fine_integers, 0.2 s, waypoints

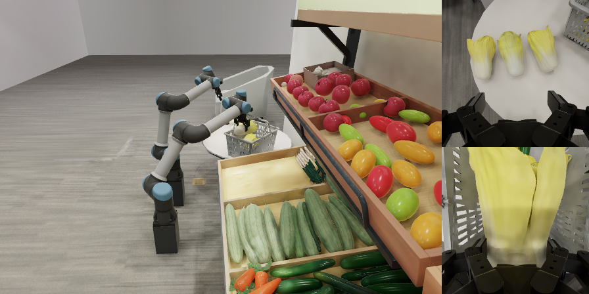R 540 297 246, 6 8 -100, 72 -70 -1, 70. L 400 775 348, 43 8 -90, -6 -99 -12, 85. Camera 304 -1731 1091, 3 90 -44, 100 -4 0
53970,29652,24605,-28448,-12024,-1309,6956,39982,77519,34809,-29669,1352,-6582,8471

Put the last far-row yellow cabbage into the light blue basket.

54485,30421,24062,-28432,-11910,-1394,2998,39983,77519,34804,-29675,1345,-6583,8498
